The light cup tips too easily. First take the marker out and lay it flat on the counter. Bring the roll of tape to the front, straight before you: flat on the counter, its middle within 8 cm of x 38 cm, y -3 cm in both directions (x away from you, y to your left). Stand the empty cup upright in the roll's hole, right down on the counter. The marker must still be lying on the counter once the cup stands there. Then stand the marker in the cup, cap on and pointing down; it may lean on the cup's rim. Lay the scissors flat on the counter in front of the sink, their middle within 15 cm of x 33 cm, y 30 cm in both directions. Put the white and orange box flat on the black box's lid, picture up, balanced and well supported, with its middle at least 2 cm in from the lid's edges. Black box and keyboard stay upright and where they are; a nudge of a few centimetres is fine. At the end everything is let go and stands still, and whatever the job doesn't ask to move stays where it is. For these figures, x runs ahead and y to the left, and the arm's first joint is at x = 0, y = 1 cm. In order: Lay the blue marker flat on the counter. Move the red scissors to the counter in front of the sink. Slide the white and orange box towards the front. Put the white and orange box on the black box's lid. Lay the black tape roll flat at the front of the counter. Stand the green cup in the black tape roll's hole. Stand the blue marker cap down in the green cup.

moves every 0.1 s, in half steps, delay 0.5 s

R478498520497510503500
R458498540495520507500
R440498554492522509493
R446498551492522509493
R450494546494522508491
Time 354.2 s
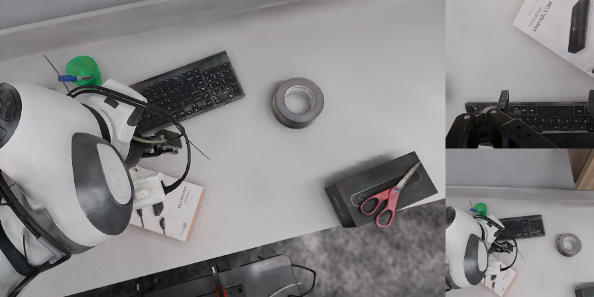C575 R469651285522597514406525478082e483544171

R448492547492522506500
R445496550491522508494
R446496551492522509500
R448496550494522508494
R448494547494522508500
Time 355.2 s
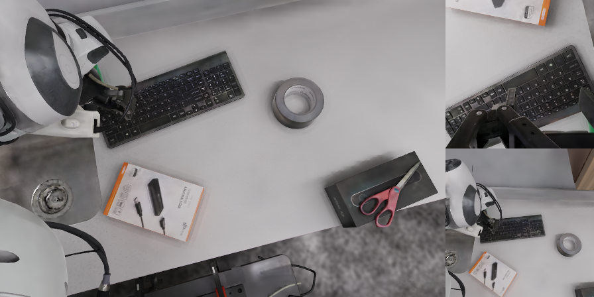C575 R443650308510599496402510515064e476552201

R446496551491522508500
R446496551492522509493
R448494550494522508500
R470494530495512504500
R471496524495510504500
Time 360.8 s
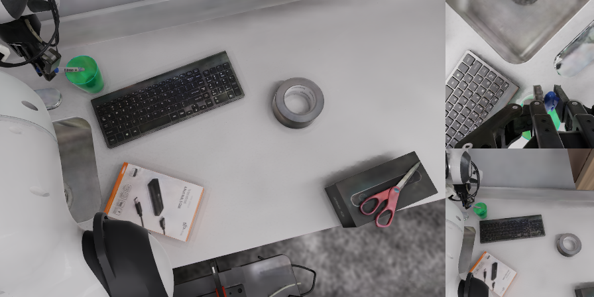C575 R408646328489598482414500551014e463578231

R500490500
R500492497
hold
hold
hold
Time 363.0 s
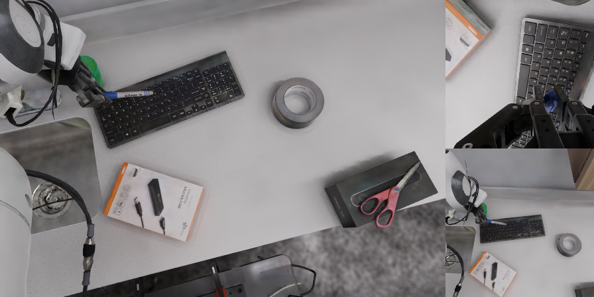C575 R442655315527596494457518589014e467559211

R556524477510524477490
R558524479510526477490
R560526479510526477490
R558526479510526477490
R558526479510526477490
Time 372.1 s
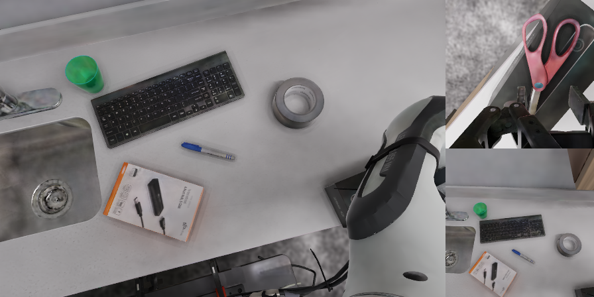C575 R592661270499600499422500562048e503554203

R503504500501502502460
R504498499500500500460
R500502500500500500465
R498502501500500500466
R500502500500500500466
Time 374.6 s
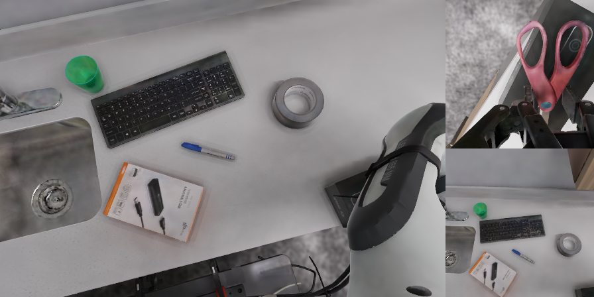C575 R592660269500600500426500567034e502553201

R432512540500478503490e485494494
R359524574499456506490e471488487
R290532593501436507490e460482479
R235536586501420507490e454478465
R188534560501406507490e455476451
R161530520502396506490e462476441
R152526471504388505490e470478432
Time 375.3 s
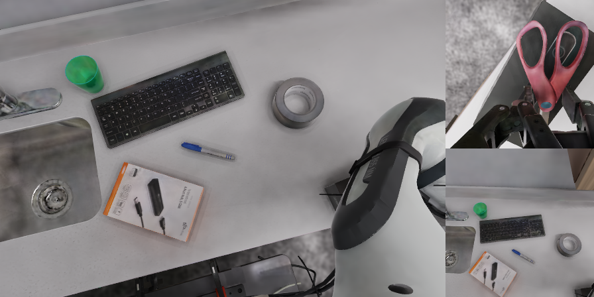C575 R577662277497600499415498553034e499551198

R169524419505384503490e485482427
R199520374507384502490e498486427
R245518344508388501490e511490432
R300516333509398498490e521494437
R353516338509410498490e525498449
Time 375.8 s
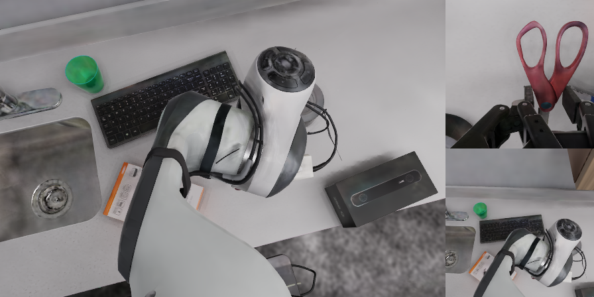C575 R494670288494600494407492464034e490546188

R399514360507426499490e525500461
R438510396506446501490e523502471
R471506442504468499490e516502485
R492502484503488500490e503500495
hold
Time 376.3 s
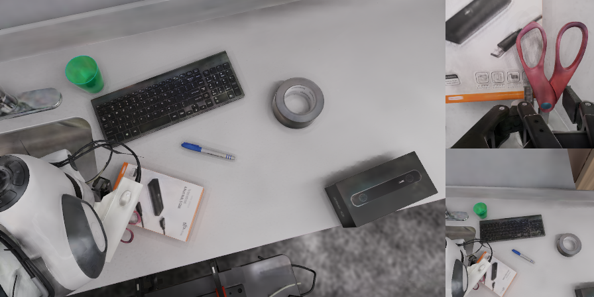C575 R431675248500600497483497402035e490544172

R501498504
hold
hold
hold
hold
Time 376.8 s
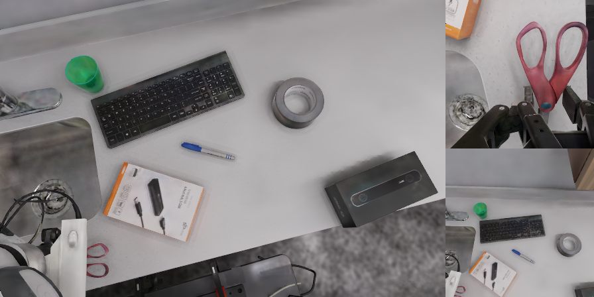C575 R422676233500600500510500400035e494544167

R500520500
R500536500
R498538501
R498530504
R500520503
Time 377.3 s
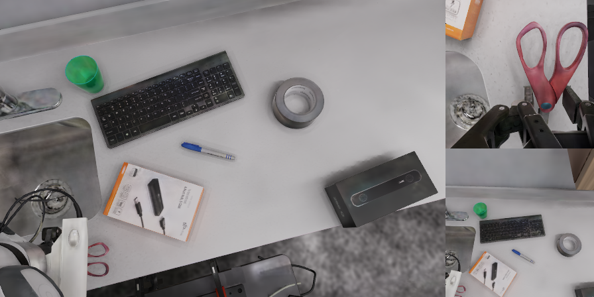C575 R422676233500600500510500400035e493544168

R501522502
R498520501
R498516501
R498510501
R498512501
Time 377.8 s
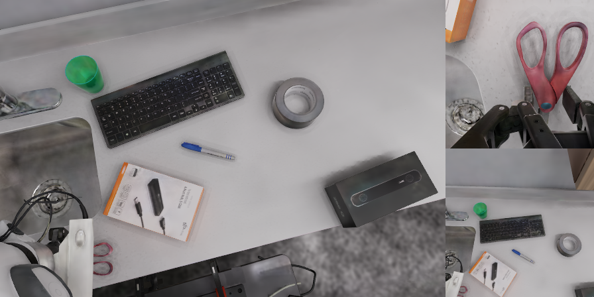C575 R422683233500600500510500400035e489544171

R498514501
R500516500
R500510500
hold
hold
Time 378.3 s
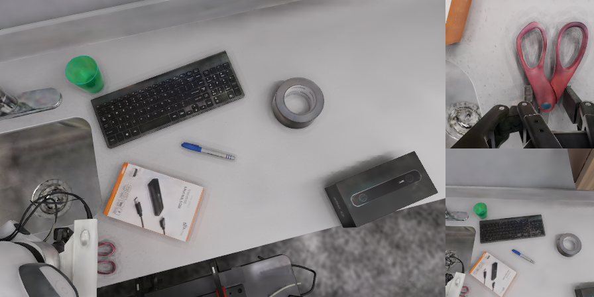C575 R422686233500600500510500400035e486544173

hold
R498500501500500500516
R498500501500500500516
R498500501500500500516
R500500500500500500510
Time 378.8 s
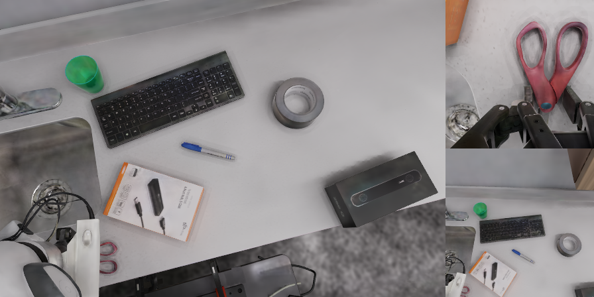C575 R423688233500600500510500400035e484544174

R500472500
R500446500
R508428509499504498500
R518436519499506496500
R527456537499508493500
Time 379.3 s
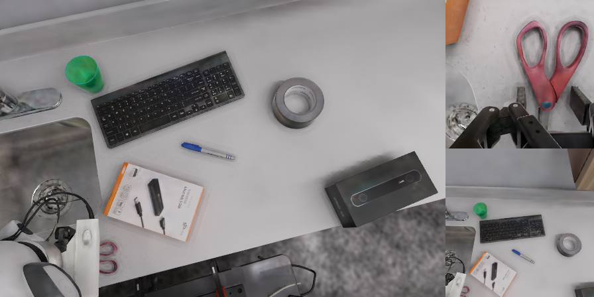C575 R422688233500600500510500400051e486544173

R531464544499510493500
R535468549498512494505
R536470551499512496505
R534472552501512494506
R534476552499512493500
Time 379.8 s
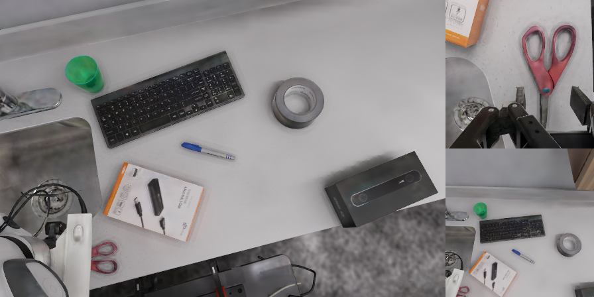C575 R425674237501600499506499400051e493544168

R534474552498512491500
R536472553499514493500
R534472552499514493500
R533474550499514493500
R517484559497520490506
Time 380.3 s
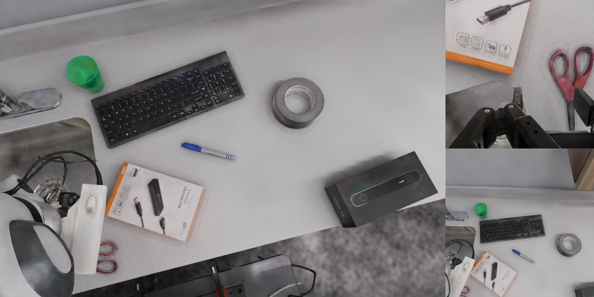C575 R433667250505600498494498400058e493544169

R502492563498524488506
R477508557497528487500
R465516549497528487500
R475510526498516491500
R478514520499514493500
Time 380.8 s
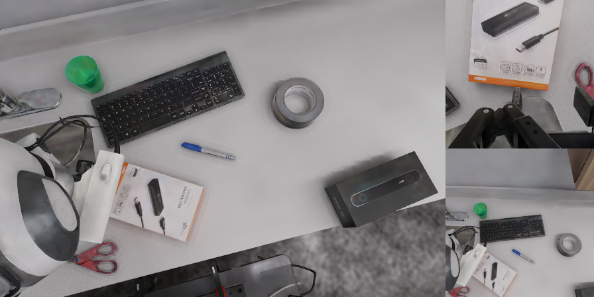C575 R441661264511599495479498402059e488544174

R483516517498516494500
R476522522497514493500
R483514517499508496500
R494510505502504499500
R502512499500504500500
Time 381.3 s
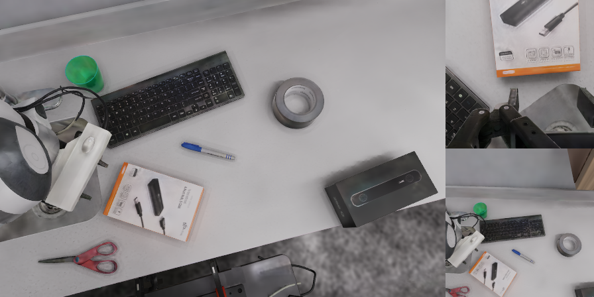C575 R435664274518598491460499408064e476546187

R501522502
R499520506
R498512504502502499500
R500510503
R500514503502502499500
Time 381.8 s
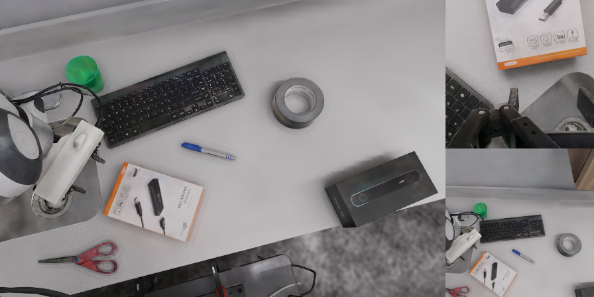C575 R432668277521597488454499411064e471549192

R500514503
R500506500
hold
hold
hold
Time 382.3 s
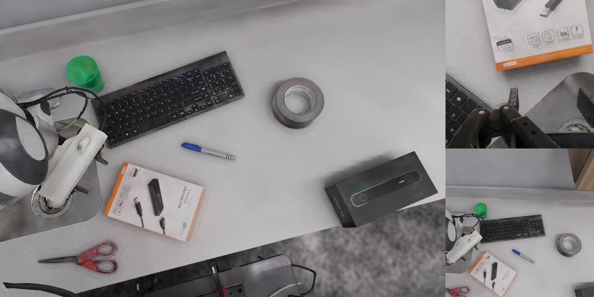C575 R432673278521597488453500412064e469549194

R504520499
R507544499
R513558500
R516552500
R522524495
R528506490
R536498487
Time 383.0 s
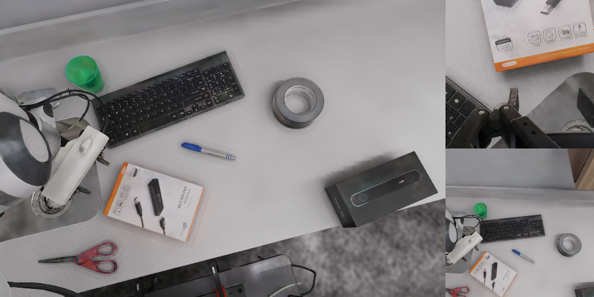C575 R432677277521597488452500412064e468550195

R537498485
R546502481
R552504481
R556502477
R555502479
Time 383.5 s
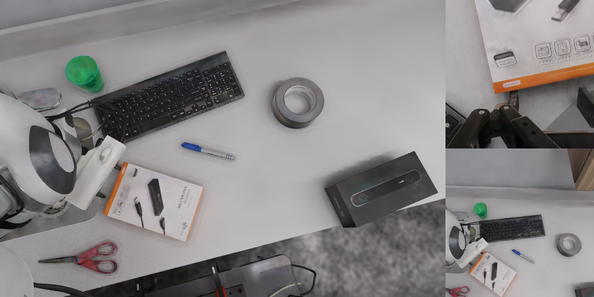C575 R438684276521597488452500412064e468551196

R554502477
R555504479
R555504479
R553502480
R552502478
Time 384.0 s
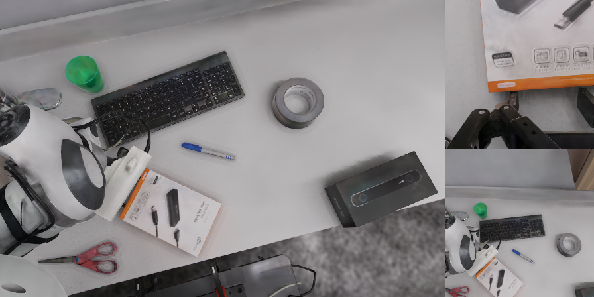C575 R451684271521597488452500412064e475548191

R555502479
R555504479
R553502480
R540500483
R531500488
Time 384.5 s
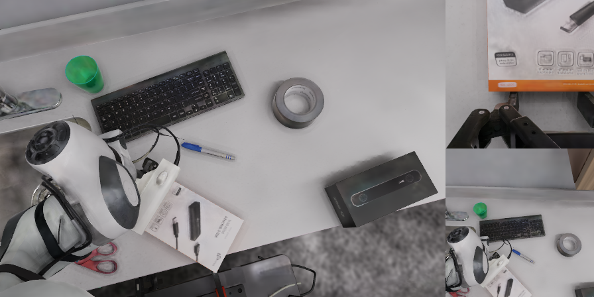C575 R464685265521597488452500412064e481546186

R516500495
R507500499
R488488504
R476476509
R478454508499502498509
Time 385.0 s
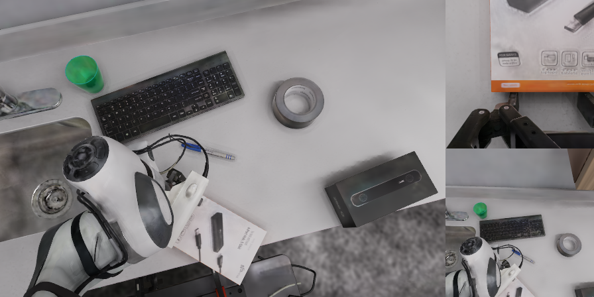C575 R476685260521597488452500412064e487545181

R490442503497502500509
R500436500498500501515
R499438498500500500509
R499466498500500500507
R500490500
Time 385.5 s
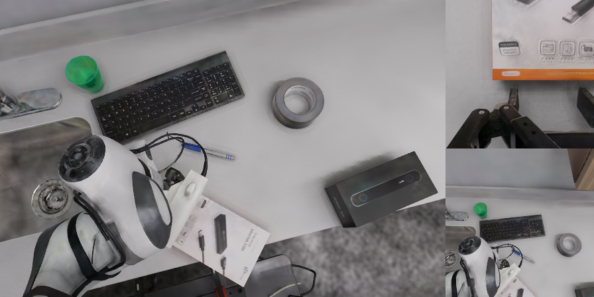C575 R473681262522597489452500412066e489544179

R503506500
hold
hold
hold
R507502502496504501500e497500505
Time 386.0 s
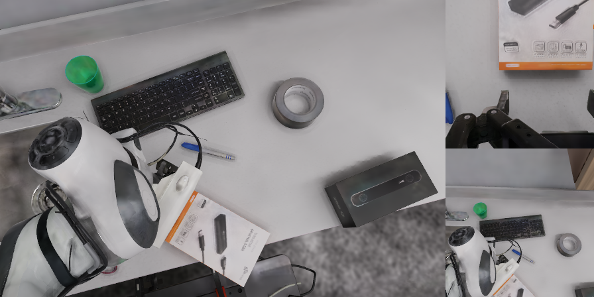C575 R473670262521597488452500412082e493544172

R527506501489512506500e495500517
R555512504480520514500e492502532
R580514507478528523500e493504545
R597512509476534530500e492508553
R605508512481538536500e492510560
R612500517487540539500e495514563
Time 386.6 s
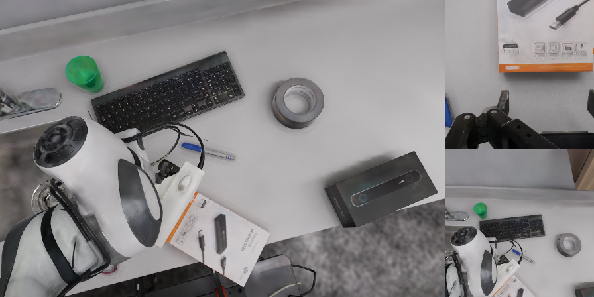C575 R475671261519597484448496414082e492544175

R619492522497540538500e498516561
R620484524507536533500e501516556
R615476525514530527500e499516550
R600476522516524520500e498516542
R579478518516518513500e498512532
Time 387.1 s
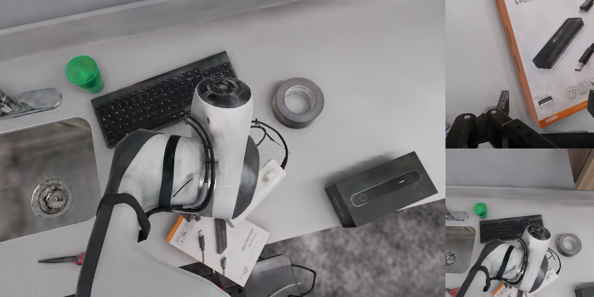C575 R501673264483593468429466438082e491546186

R547486511511510507500e501508520
R514494504e498502507
R496500501
R496502501
hold
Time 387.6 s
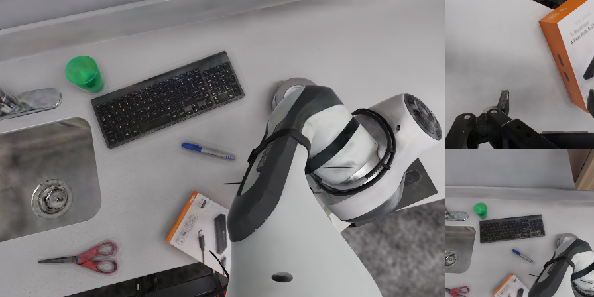C575 R530668269456589487424455453082e492549197

hold
R499506493496500501500e498502507
R496516473491498505500e492508519
R494528445483498511500e486516537
R493536421475498517500e479526556
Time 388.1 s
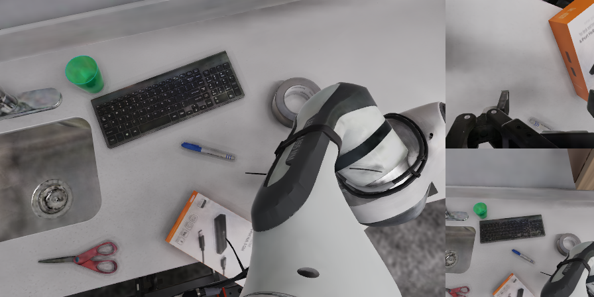C575 R531667270455589489424455453082e491551200

R489538404472500523500e474538570
R484530395470502527500e471548578
R480516393471506528500e468558581
R476500398473510530500e467568583
R475488409476514530500e466580585
R472476425481518531500e466590582
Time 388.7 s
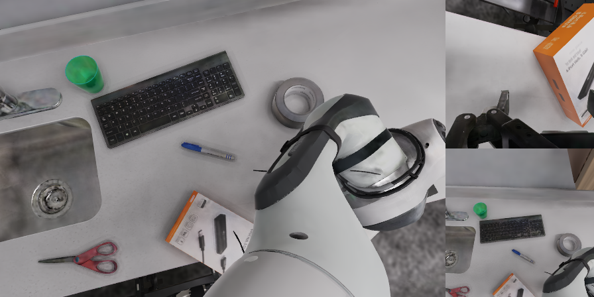C575 R529674254445579474430439462082e488556210

R473468445489522527500e468598575
R474462462493524523500e472600564
R475462479497524518500e474600554
R475466495501522514500e478598546
R479470506506520511500e482592535
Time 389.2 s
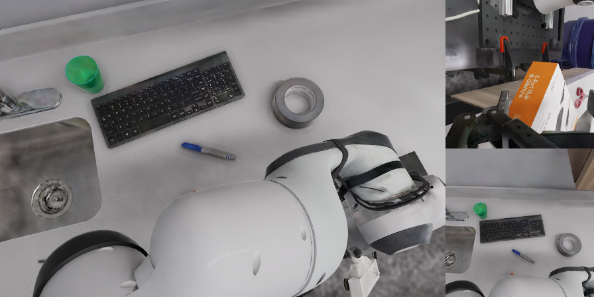C575 R523673228423553465448416486082e481574229

R480472511506518508500e486580527
R484478513505514503500e490566519
R489486512504510502500e492550512
R494492508504506502500e495530507
R497496503e500512503
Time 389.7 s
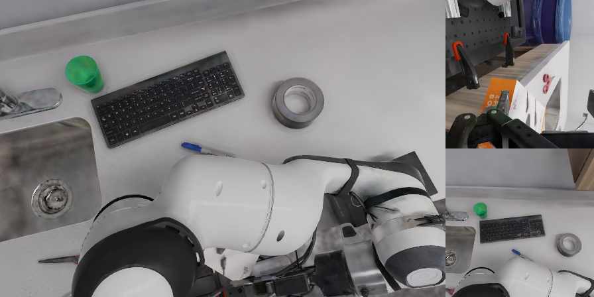C575 R517664224410539482461408497082e476597243

hold
hold
hold
hold
R499508498
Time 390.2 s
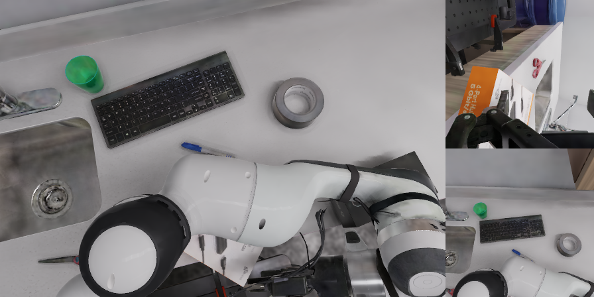C575 R515661226408538491463407496082e474609247

R499514498
R500518500
R501516502
R501516502
R502516499
R502510499
R502504499
hold
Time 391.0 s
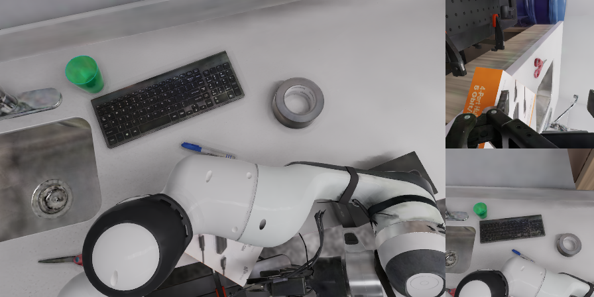C575 R514664226408537491463407496082e474610247

hold
R497526497
R491552495
R489568493
R491564495
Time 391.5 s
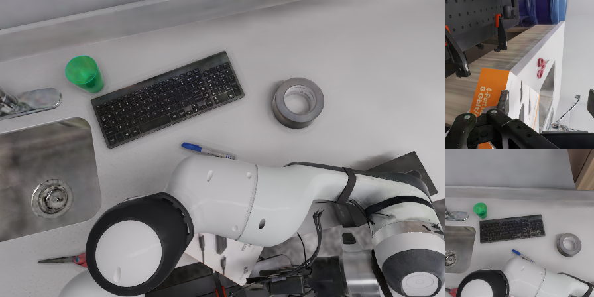C575 R514665226408537491463407496082e474613247

R492552499e497500500
R489548499e499490498
R482532500
R474518500
R470510498
R469512497
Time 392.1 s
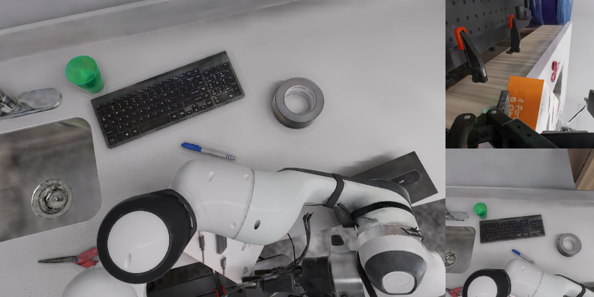C575 R512679225408537491463407496082e473617248

R482508497499500498460e483488495
R494504499499500498460e497486497
R501498502500500500460
R501498502500500500460
R502500499500500500460
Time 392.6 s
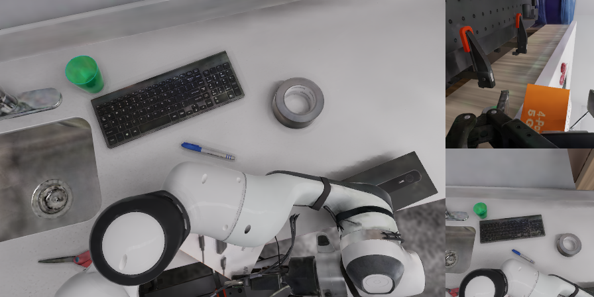C575 R506685225408537491463407496082e470616247

R500502500500500500460
R500502500500500500460
R500502500500500500460
hold
hold
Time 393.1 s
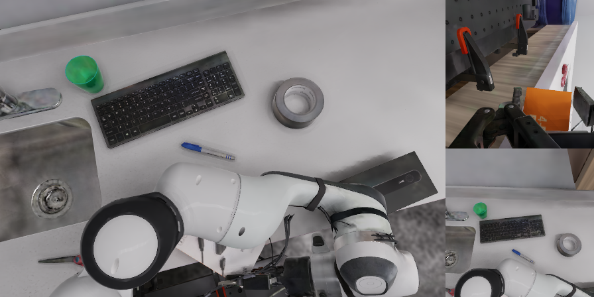C575 R506685224408538491462407496056e468615246

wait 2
R500492500
R498482501
R497470500
R494464499498500504460
R490454498498500517460
R490448498499500527460
R496442498498500532460
R496442498497502531460
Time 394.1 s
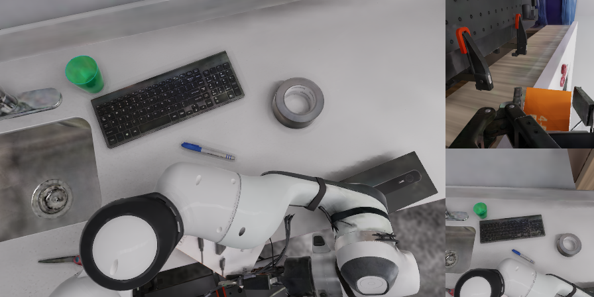C575 R506683225408538491462408496052e469613246

R494460499498500520460
R497482500501500507460
R497492500501498502460
R497492500
R497490500
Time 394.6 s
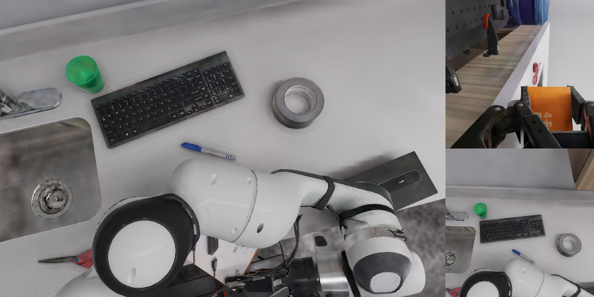C575 R504671224402519491481402499041e474609247

R497490500
R497492500
R499496498
hold
hold
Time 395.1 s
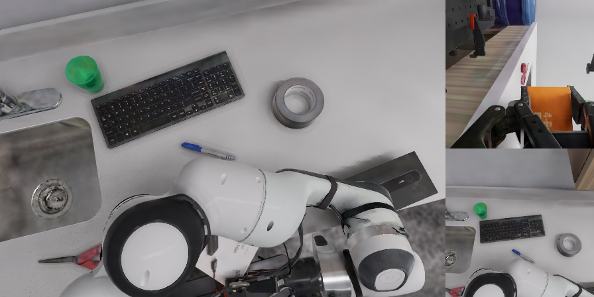C575 R504670224402516490484401499041e476608247

hold
hold
R514478511500490500490
R530456522500478500490
R543442534500468500490
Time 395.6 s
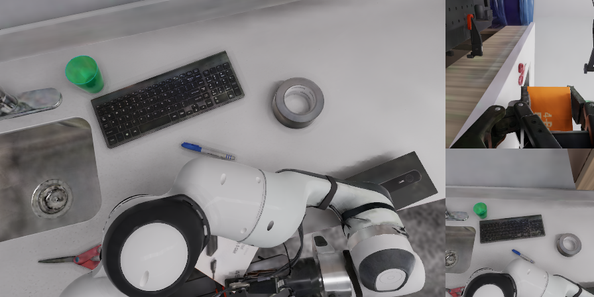C575 R504669224402516490484401498041e476607246

R543446534500470500490
R547458529498470501490
R550460529500468503490
R553464534501464502490
R554468538500462500490
R557476539500460500490
R557480539500460503490
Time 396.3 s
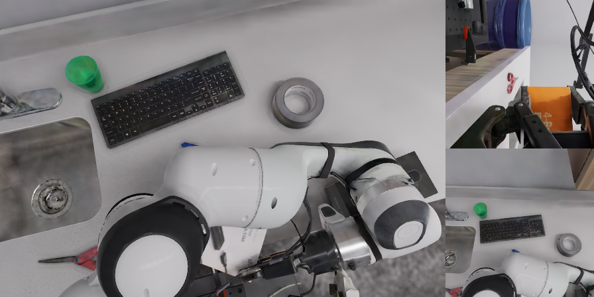C575 R513657231407517467484401494041e478602245

R557488539500462503490
R557490539498462501490
R560496539500460500490
R560500539500460500490
R557502539498460501490
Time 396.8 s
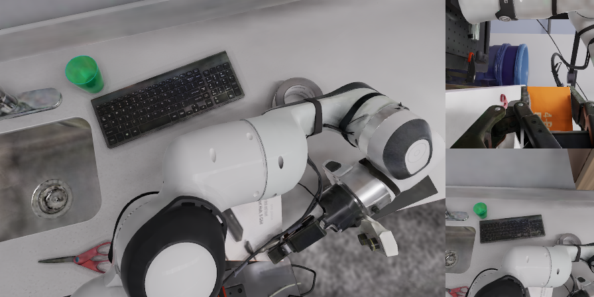C575 R526650240425517437487402488041e485601245

R557502539498462501490
R558502540500460503490
R558502540501460502490
R558500540500460500490
R557502539500462500490
